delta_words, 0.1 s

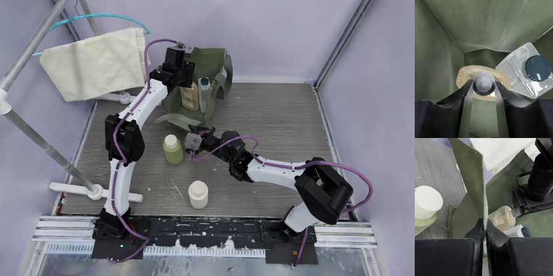R -60 683 456, -84 -1 54, 38 -73 57, 3. L -82 721 733, 27 56 78, 95 0 -32, 30. Camera 909, 0 86 52, 100 0 0

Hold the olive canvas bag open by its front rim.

R right 0 tipaway 0 close 3 L left 1 down 9 near 5 tipnear 2 tipleft 1 close 11
